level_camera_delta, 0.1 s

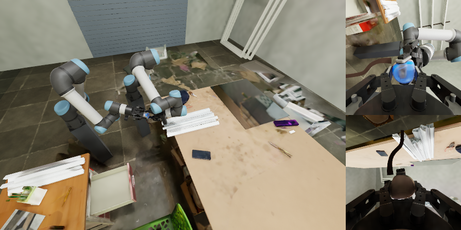R -204 797 678, 96 26 -9, 9 1 100, 47. L -194 798 676, -96 26 8, -24 -96 16, 47. Camera 1336, 0 76 65, 100 0 0

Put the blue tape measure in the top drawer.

R494499500500500500460 L505498500500500500523
